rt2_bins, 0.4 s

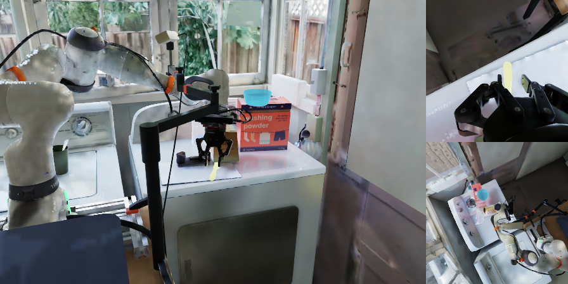R 178 -558 54, -32 17 -93, 48 88 -1, 45. Camera -921 -194 565, 89 -30 -34, -32 -95 0

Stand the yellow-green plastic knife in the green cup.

0 128 128 128 128 128 128 126
